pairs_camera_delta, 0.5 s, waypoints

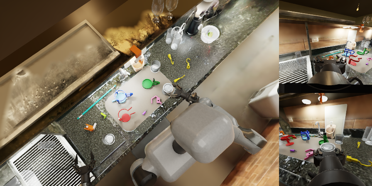R 224 -38 1274, -80 -38 47, 53 -81 24, 75. L -347 373 987, -25 -81 54, 96 -26 5, 89. Camera 1272, 0 -29 -96

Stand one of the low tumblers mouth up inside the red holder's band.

R: position x=-3 y=-4 z=-15 rotation rx=-1.2 ry=-0.2 rz=+0.1 grip=-41 | L: position x=+16 y=-16 z=+6 rotation rx=+1.4 ry=-2.7 rz=+3.8
